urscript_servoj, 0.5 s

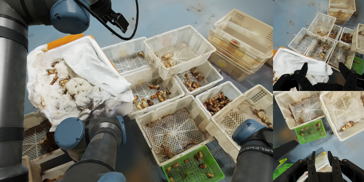R joints -97 -79 -128 -65 90 -49, 341 -411 571, 0 0 -100, 66 -75 0, 40. L joints -46 -55 -109 -86 72 41, 378 291 857, 48 0 -88, -2 -100 -1, 88. Camera 0 -84 1250, 42 31 -85, 59 -80 0
servoj([-1.6977, -1.3783, -2.2340, -1.1299, 1.5627, -0.8537]) # right
rq_move(139) # right
servoj([-0.7963, -0.9547, -1.9023, -1.4957, 1.2554, 0.7227]) # left
rq_move(0) # left

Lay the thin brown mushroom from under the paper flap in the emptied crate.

servoj([-1.6977, -1.3780, -2.2340, -1.1310, 1.5626, -0.8544]) # right
servoj([-0.7991, -0.9547, -1.9024, -1.4922, 1.2591, 0.7144]) # left
rq_move(137) # left
